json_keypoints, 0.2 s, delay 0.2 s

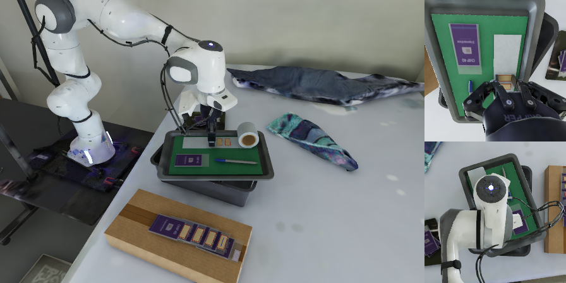R 577 -3 138, 0 0 -100, -33 94 0, 39. Camera 805 -671 714, -25 73 -64, 95 32 0
{"arm": {"points": [576.6, -2.6, 258.1, 586.4, -30.6, 138.2, 567.0, 24.8, 138.0]}}

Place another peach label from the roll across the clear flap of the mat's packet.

{"arm": {"points": [579.0, -27.7, 289.2, 585.5, -46.8, 169.2, 572.3, -8.9, 169.2]}}
